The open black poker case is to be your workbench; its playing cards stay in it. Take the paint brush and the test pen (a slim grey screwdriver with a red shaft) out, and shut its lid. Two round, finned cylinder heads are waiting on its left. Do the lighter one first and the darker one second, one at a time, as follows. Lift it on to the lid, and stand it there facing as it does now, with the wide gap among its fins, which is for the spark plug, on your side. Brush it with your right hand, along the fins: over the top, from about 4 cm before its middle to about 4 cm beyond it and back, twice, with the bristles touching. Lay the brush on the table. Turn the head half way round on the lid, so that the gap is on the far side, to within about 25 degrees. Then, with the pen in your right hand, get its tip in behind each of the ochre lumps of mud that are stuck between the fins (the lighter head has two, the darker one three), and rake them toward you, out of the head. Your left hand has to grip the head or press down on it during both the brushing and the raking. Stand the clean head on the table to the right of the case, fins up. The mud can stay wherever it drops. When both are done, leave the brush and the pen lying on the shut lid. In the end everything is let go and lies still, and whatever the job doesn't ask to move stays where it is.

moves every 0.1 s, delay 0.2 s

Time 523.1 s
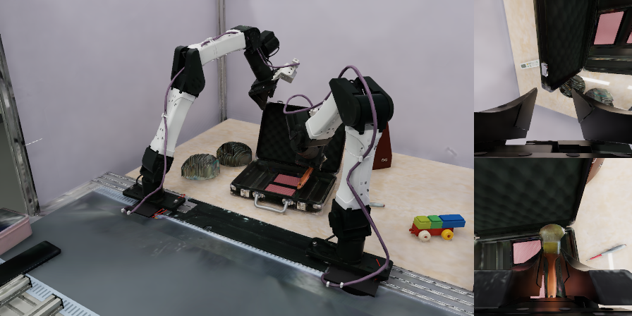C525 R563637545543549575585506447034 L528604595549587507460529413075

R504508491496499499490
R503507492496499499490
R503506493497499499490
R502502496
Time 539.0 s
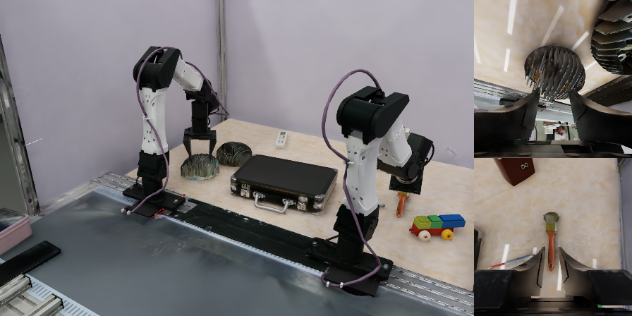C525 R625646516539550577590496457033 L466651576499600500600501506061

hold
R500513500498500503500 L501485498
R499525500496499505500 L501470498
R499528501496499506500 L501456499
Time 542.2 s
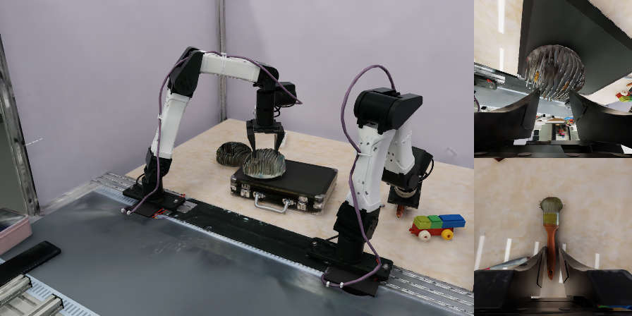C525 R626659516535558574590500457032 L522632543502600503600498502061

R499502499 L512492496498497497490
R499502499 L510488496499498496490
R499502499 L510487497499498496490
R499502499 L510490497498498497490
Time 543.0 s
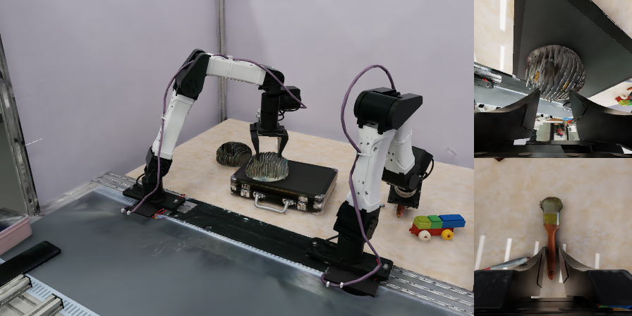C525 R626659516535558574590500457032 L523635543498600502600502504061

R499502499 L507500496
R499502499 L507500496
R499502499 L507500496
R499502499 L507500496
R499502499 L507500496
R499502499 L507500496
R499502499 L506500497
R499502499 L505500497
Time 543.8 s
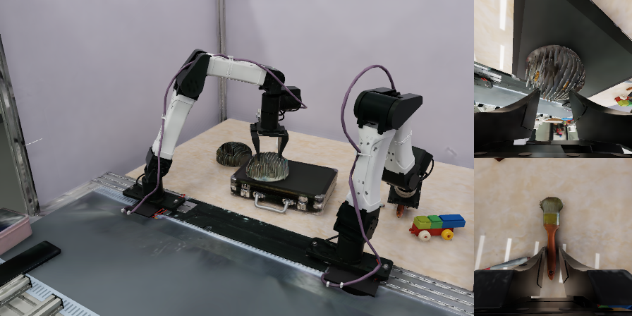C525 R626659516535558574590500457032 L524635543498600502600502505061

R499502499 L503500498
R499502499 L503500498
R499502499 L502500498
R499502499 L502500498
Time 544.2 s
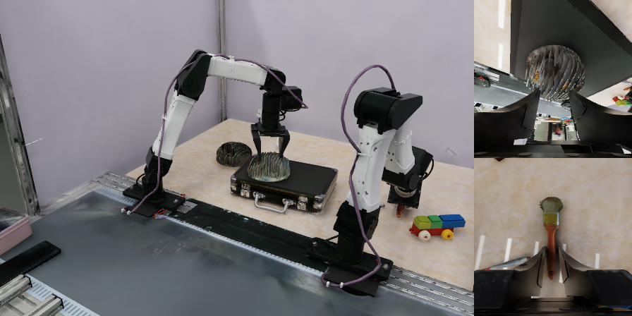C525 R626659516535558574590500457032 L525635543498600501600502506061

R499502499 L502500498
R499502499 L502500499
R499502499 L501500499
R499502499 L501500499
R499502499
R499502499
R499502499
R499502499
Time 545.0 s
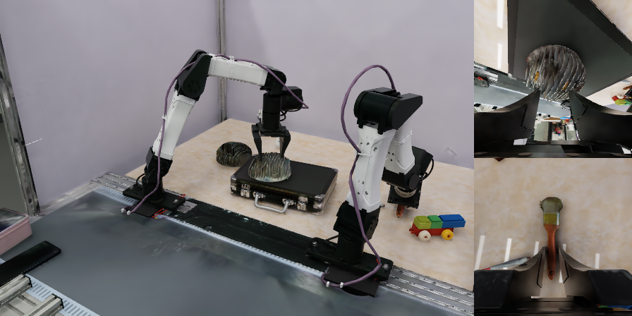C525 R626659516535558574590500457032 L525635542499600501600501506061

R499502499499500501468 L499500500500500501514
R499502499499500501468 L499500500500500501511
R498502499499501502480 L499500500500500501511
R499502499499501501483 L498498502
R499501499499501501483 L496496503
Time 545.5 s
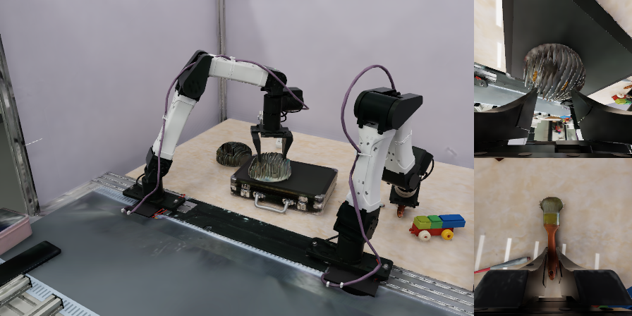C525 R626659516535558574591500458018 L526636541499600499600501506071

R500501499500501501483 L497496503
L497488503502500498500
L498479503503500495500
R499487499502501499490 L499471503504500492500
R499473499504501496490 L499463503504500489500
R500461500502495495490 L499459504505500487500
R503451503501490493490 L499459505505501486500
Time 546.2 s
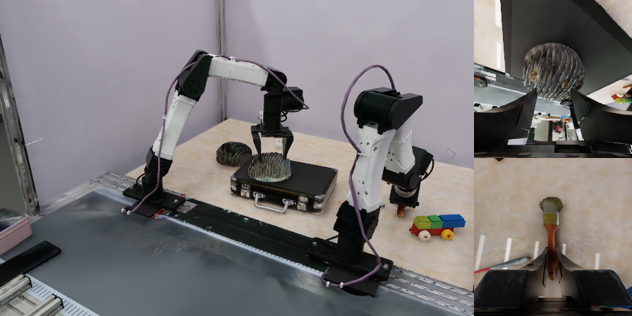C525 R625659516533560573591501458018 L526633541502600500600498506071

R509442510500483491490 L498470508501506484500
R517435515501478488490 L497481511499512482500
R517434516500474487490 L497490513496517480500
R512438512499472488490 L497495516495519479500
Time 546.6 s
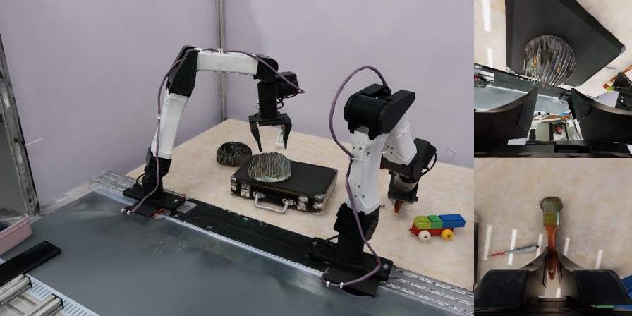C525 R622651515522566572594504467018 L526624542516599501599484502071

R503445508498471489490 L502495515495521477500
R497450505498471489490 L504494513496523475500
R488459500497471490490 L504492511496524474500
R482465497497471491490 L504490511496524473500
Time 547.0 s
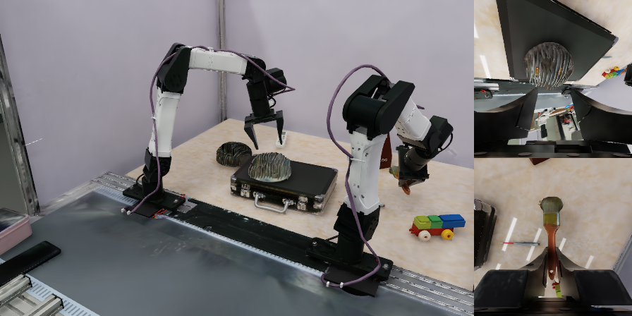C525 R622638517505570571600502491018 L524625547530595491595470490071

R478468496497470491490 L504489511496524472500
R476468497497470491490 L503489511496524472500
R474468498498469491490 L502490510496524472500
R474469498499469491490 L502491509496525472500
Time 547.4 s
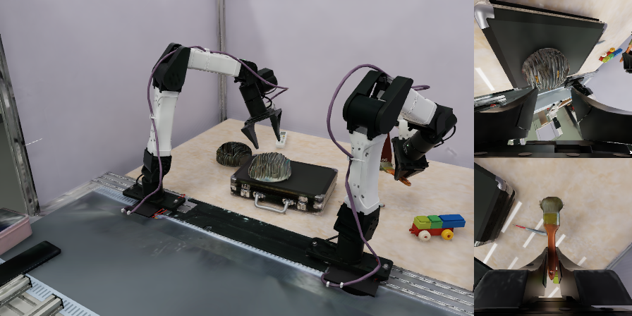C525 R616633513489576564599503512018 L524625551543588480586453478071

R484475501502477491490 L502495504497519479500
R487477501502479492490 L502499500498514486500
R489478502503481492490 L502500497499509491500
R491476504504481491490 L502498498499506493500
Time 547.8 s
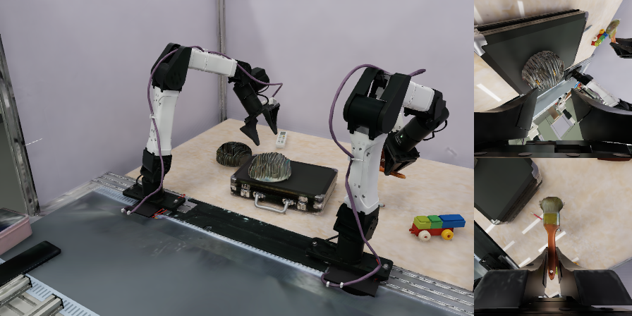C525 R606628510473580553593507536018 L524623555555577468570436468071

R497479507505486491490 L502499498499504494500
R500482507505488491490 L502499499499503495500
R502483507505489490490 L501500500500502496500
R503483507506489490490
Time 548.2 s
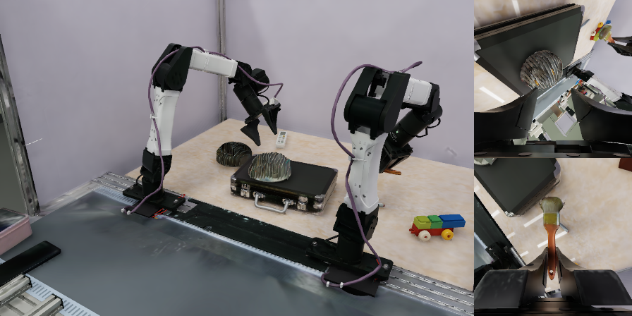C525 R600625508464582546586510550018 L525622554557574464565433464071

R504484508506490490490 L499502501
R505484508506491490490
R505485508506491489490
R505485508506491490490
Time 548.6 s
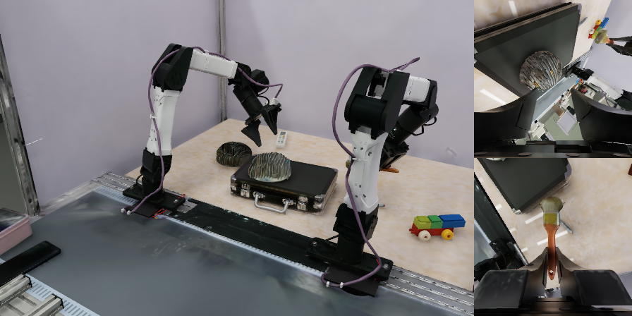C525 R597623507460582541582512556018 L525623554558573463563431464071

R508487509507492490490
R511487510507494490490
R513489511508496490490
R514490512508497490490
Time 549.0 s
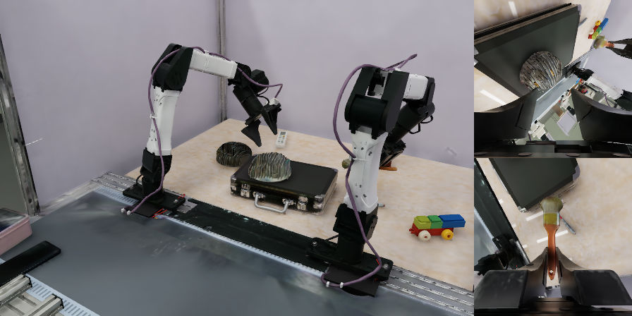C525 R595622506458583537579513560018 L525623554558572464563431463071

R514490512508497490490
R514490512508497490490
R513490512508498490490
R510492510507498492490
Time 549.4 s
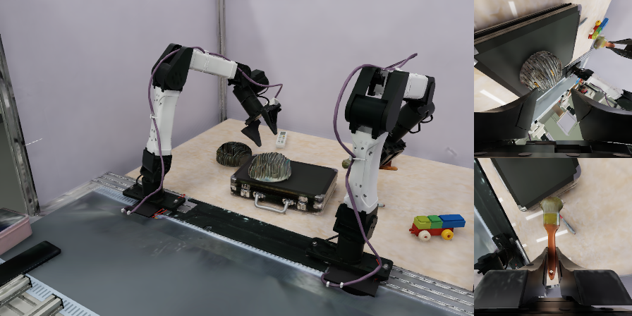C525 R595622506459583537578512561018 L525623554558572463563431464071

R506494507505499494490
R503495504504500496490
R501496502502500498490
R500497500
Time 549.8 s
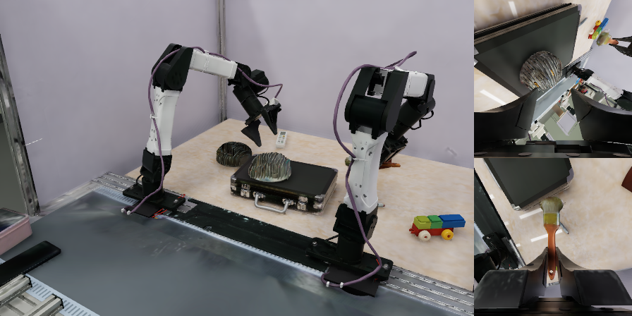C525 R598620508463584540577503563018 L525623554558572463563431464071

hold
hold
R499502499
R499502498
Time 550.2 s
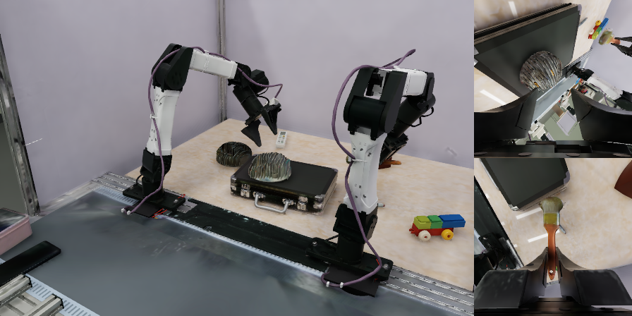C525 R598619509465584542577501564018 L525622554559572464563431464071

R499502498
R499502499
R499502499
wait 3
R485498502500498500490 L499504501500500500460
R471494505500495499490 L499508501500499500460
R471494504500495498490 L499508501500499500460
R466491502500495498490 L500508503501499499467
R465492500499496497490 L502507505501499498472
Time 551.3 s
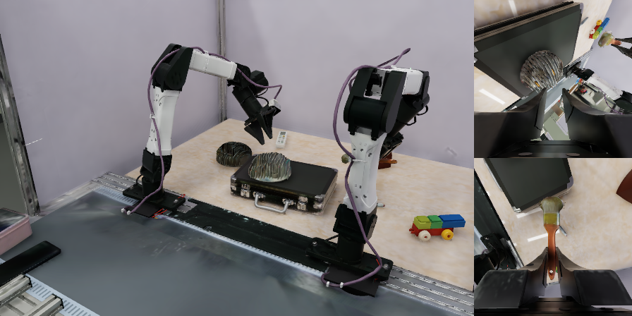C525 R591618511462584539572500569018 L524624553557573463564432465028

R472496499498498498490 L503506505502499498489
R467496501498497498490 L503507505
R467496502498497498490 L503508504502499498500
R474497501499499498490 L503507504
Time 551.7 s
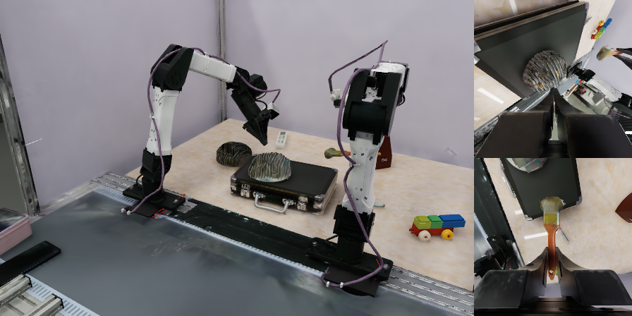C525 R582615512462585536567499574018 L523626553558573463564432466000

R469495503500497497490 L502509504
R469492504501498496490 L503509505502498498500
R476493504501499496490 L503507505
R471491507502498497490 L503511505
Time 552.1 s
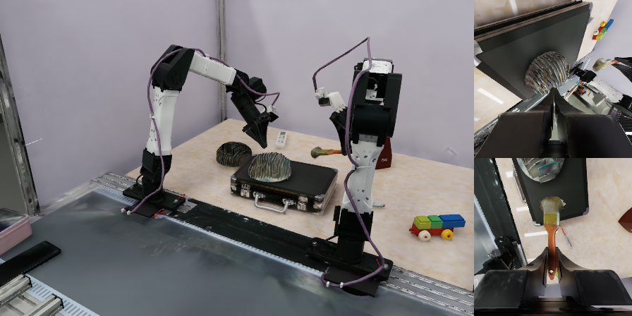C525 R571614513461587531562499579018 L523629553558573464565432466000

R471488509503499496490 L504512505
R478487510504500496490 L505511505
R472487514504498497490 L504512505
R472490516504498497490 L504512506
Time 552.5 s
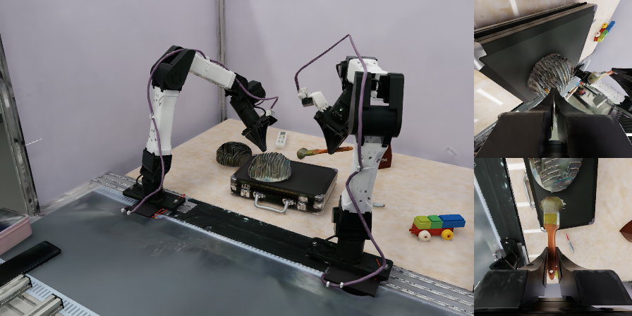C525 R560612513461588526554499584018 L523633553558573464565432467000

R479493515503499497490 L504511505
R477499518503498497490 L503511505
R481502519502500497490 L501513504
R481502521503499497490 L500514504
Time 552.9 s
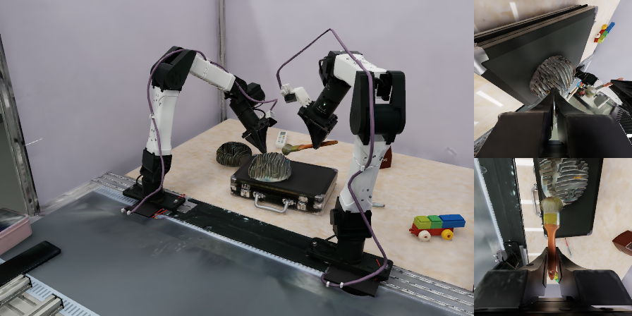C525 R552610515462589525549497587018 L523634554560572465564431466000

R485500518504499498490 L500514503
R489499517505500499490 L499514503
R491499516505501499490 L498515503
R489499517505500499490 L497516502
